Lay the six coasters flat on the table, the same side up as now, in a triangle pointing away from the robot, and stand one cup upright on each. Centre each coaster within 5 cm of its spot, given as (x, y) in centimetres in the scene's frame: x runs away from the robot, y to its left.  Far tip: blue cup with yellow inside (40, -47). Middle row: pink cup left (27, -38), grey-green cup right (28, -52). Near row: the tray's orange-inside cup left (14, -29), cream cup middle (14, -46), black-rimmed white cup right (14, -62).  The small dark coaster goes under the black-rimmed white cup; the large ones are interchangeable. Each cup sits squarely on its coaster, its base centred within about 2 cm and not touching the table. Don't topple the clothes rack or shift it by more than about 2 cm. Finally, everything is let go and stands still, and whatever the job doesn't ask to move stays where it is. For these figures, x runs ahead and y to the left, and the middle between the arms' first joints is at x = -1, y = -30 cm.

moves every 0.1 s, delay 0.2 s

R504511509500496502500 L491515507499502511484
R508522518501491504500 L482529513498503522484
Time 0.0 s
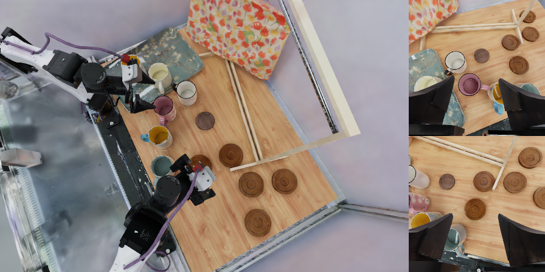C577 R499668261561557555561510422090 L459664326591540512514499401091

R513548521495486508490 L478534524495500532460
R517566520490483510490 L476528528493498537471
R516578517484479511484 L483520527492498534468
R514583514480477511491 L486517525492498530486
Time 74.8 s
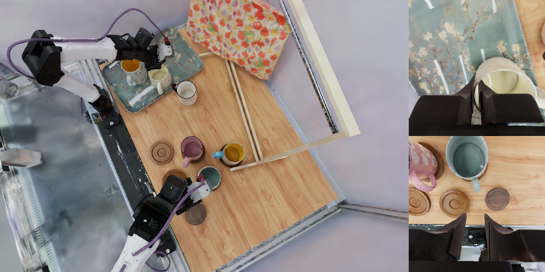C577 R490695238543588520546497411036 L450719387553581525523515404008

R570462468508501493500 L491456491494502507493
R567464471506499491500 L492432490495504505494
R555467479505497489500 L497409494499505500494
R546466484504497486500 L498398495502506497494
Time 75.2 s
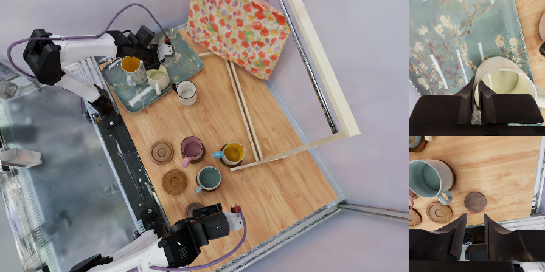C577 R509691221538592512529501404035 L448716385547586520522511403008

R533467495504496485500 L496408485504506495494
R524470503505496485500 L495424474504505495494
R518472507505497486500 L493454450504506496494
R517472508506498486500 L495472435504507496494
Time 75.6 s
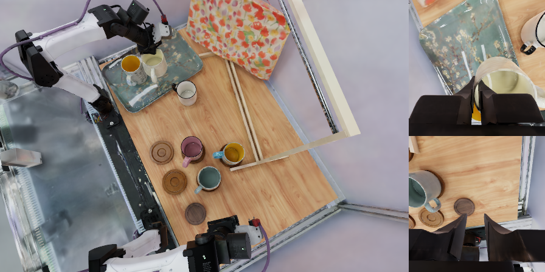C577 R518689213537592511529500404035 L449689387550584523519515403008

R517472508506499486500 L496487423504506495494
R517472508506499486500 L493499420502503495494
R516475507505500487500 L492506420501501496494
R512481505504500489500 L495507421500500495494
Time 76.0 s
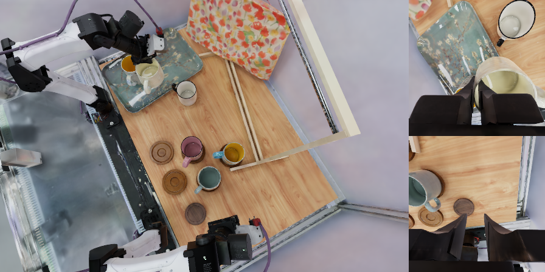C577 R519689214537592512531500405035 L450682370553582520508519402008

R508488503502500493500 L497506422499499494494
R505494502501501496500 L499505421498498493494
R503499501 L500505421497497492494
R501502500 L501506419496497493494
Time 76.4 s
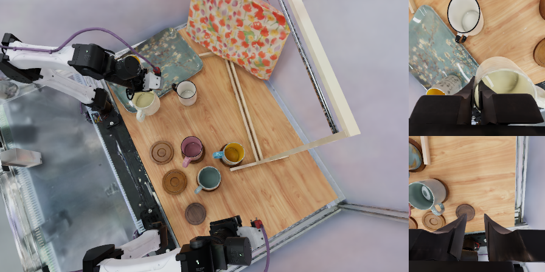C577 R522682215546587516532501405035 L448688337555583512491520402008

R500502500 L502508417494497493494
R499503500 L505506414493498493494
R499503500 L517500412491498491494
R499503500 L529494409489499490494
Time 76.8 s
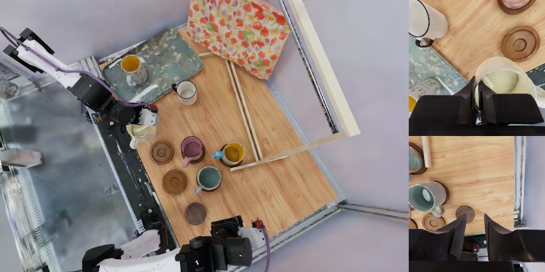C577 R523682215548586517532500405035 L445693313554584507482520404008

R499503499 L549491415488499489494
R499503499 L561490423489500490494
R499502499 L564489437491500491494
R499502500 L561487446493501492494
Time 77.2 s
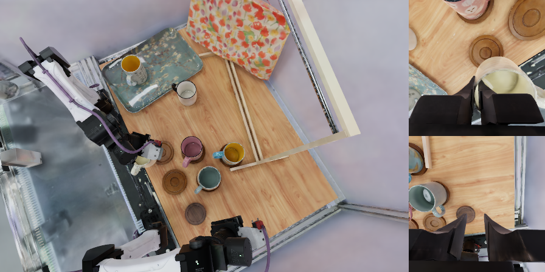C577 R523682216548586517531501405035 L450701285552585503475518405008

R499502500 L549485460494502492494
R499502499 L539485470495502493494
R499502499 L524482482495502494494
R499502499 L516480488495501494494
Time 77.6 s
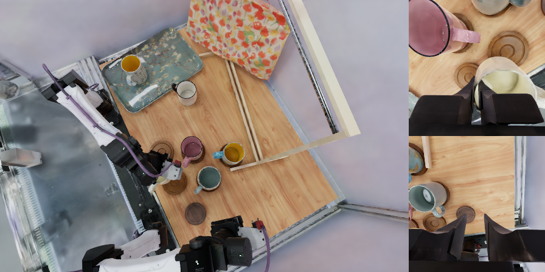C577 R523682216548586517531501405035 L466705270554584501475517405008

R499502500 L511478492495501494494
R499502500 L510476493494500494494
R499502499 L510477492494500494494
R499502499 L510477492494500494494
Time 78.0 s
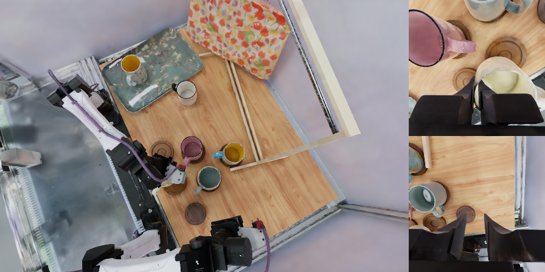C577 R523682216548586517531501405035 L468706268554584501474518405008

R499501499 L509478493494500494494
R499501500 L507482495495500495494
R499501499 L504486498497500497494
R499501499 L502488499498500498494
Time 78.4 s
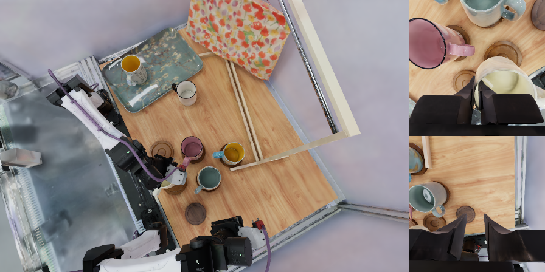C577 R523682216548586516531501405035 L470704267556583499474516405008

L501490499
L499494500
L498498501
L498502501
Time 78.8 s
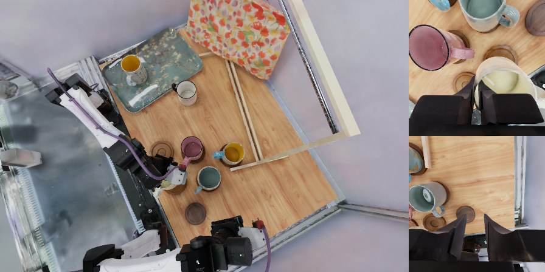C577 R523682215547586516531501405035 L471701266559581496474514404008

L498504501
L498504501
L498504501
L498504501
L499504501
L499503501
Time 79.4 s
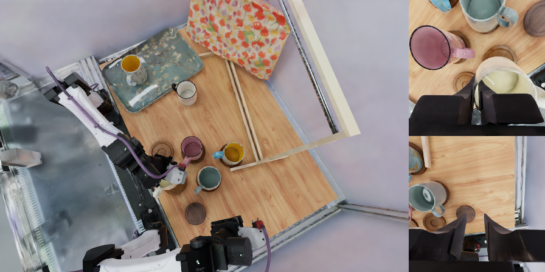C577 R523682215547587516531501405035 L471700266559581496474514404008

L499503501
L499503500
L500503500
L500503500
L500503500
L509511490499501499494
L518520479498502498494
L520532476497502498494
L519540476497502498494
L512536483498502498494
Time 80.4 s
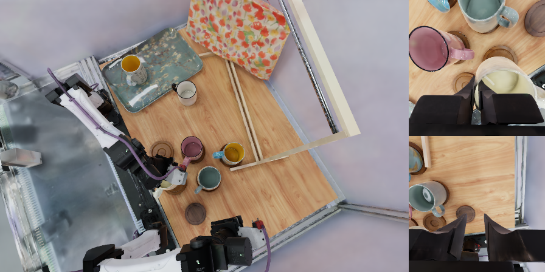C577 R523682215547587516531501405035 L472701265559581496474514405008

L505532490
L501527495500501500494
L499524497
L500520497
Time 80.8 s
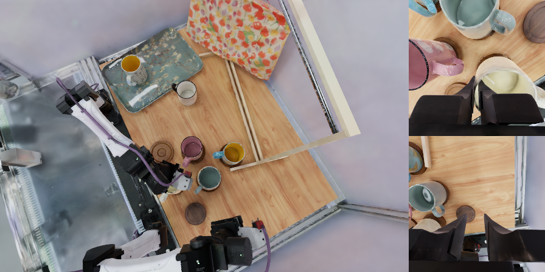C577 R523682215547587516531501405035 L476711261559580495473514405008

L499519497
L499519498
L498520498
L498519499
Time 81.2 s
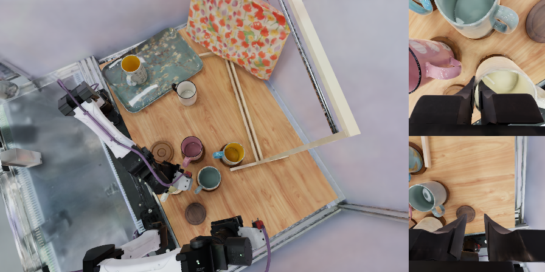C577 R523682215547587516531501405035 L476714261559580495473514405008

L498517499501501501494
L498515499501501501524
L498513498501501501524
L498513499501501501521
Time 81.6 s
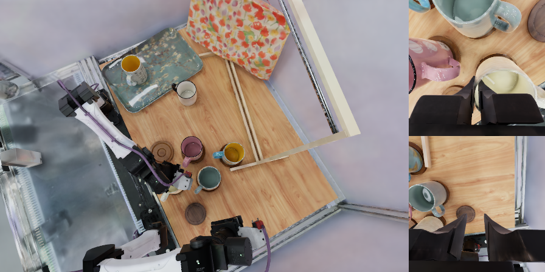C577 R523682215547587516531501405035 L476716261559580495473514405008

L495515501502501503500
L494515503503501503500
L494515503503501503500
L494515504503501503500
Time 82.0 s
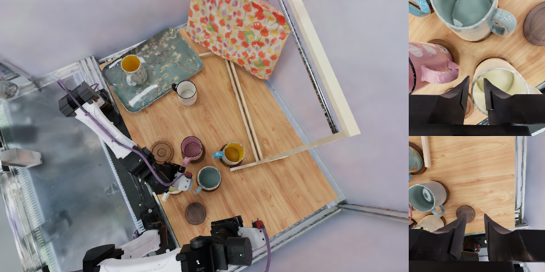C577 R523682215547587516531501405035 L477715260561579493473513405031

L491501509506500505500
L488484513507500507500
L489460512506500505500
L494441508503499502500
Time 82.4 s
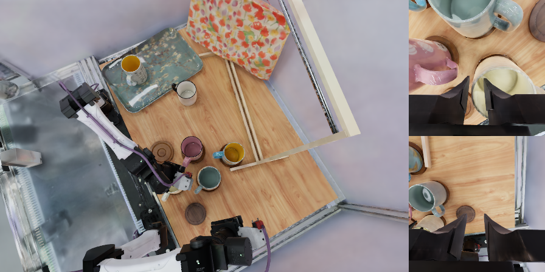C577 R523682215547587516531501405035 L475718261558581495472515405031

R499501513499499498500 L485438517500496500500
R499501525498499496500 L475440529499493499500
R496501550499497495500 L456451550499488500500
R496498567501497492500 L443459564499484500500
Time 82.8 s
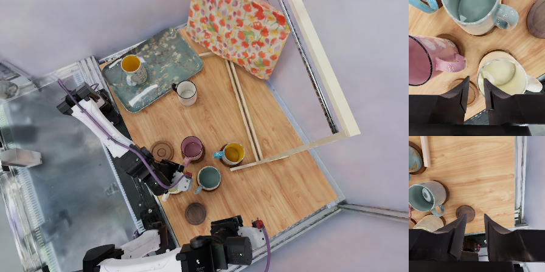C577 R522683217546587516532500405035 L474708263556583498472516405031

R495496580504496490500 L439472577500481502500
R494499585505497491500 L442479581500478503500
R494501587506497492500 L450483585500476503500
R495501589507496492500 L454486589500474504500
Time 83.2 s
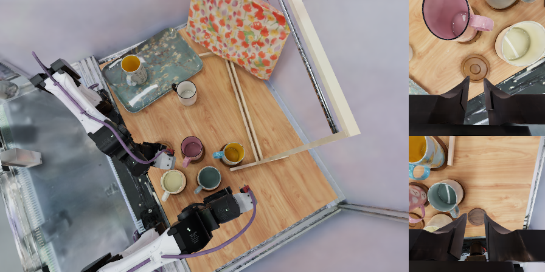C577 R517684238547586521545497411035 L457697279554584502482514403031

R496495591509495491500 L459487592500472504500
R497488594511493489500 L460487591500472504500
R496486596512492489500 L461488588498473504500
R494487596511491490500 L462490586497474505500
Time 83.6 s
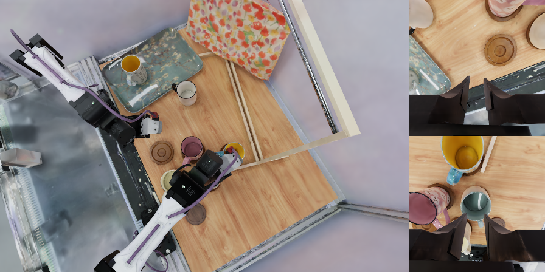C577 R511690261544586525555496417035 L445693300551586510500511401031

R492488596511490491500 L464491583496476505500
R491489596511489491500 L465491580495479506500
R490490594510489492500 L468492579496483505500
R489490593510489493500 L470493578496486504500
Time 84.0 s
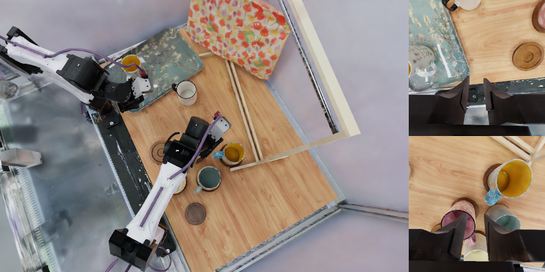C577 R506691288545582535567496426035 L437689327547586520531506405031

R488492592508489493500 L471495579497490504500
R487494590507488493500 L473496579498493503500
R486498587506488493500 L476498580500496502500
R486502583505489494500 L482498583503498500500
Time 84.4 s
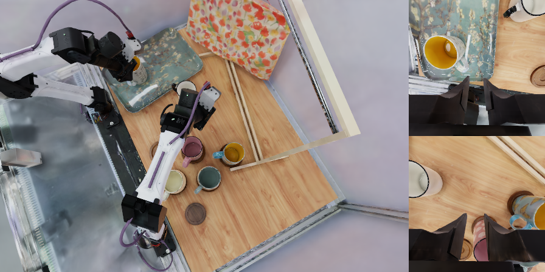C577 R501694316542579545576497435035 L427686356538587531558503419031

R488505572505492495500 L488504574505500499500
R490507562506493495500 L491510564506501498500
R493513535503496496500 L495517537504504498500
R496515516501497497500 L497521515502504499500
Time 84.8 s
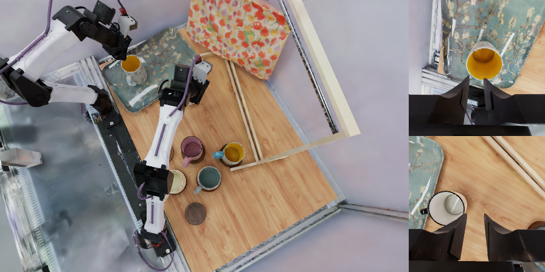C577 R496698347539573555583497445035 L416691384525591533571506430031

R498505505 L499517501500504499500
R500496505503499498500 L502507499500503499500
R500486508506500497500 L503498501502502497500
R500485508506500497500 L503496502502501497500
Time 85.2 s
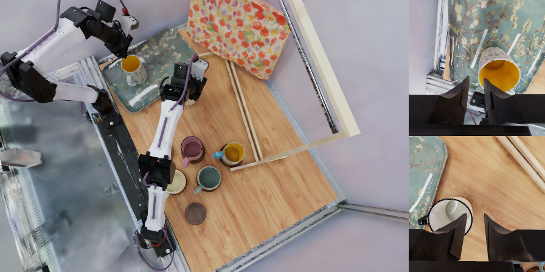C577 R494706351538575554585495447035 L413698389524591533570507429031

R500485507506500498500 L503497500
R500481507506500498500 L502497499
R500481507506500498500 L501497498
R499482505504500498500 L500498499
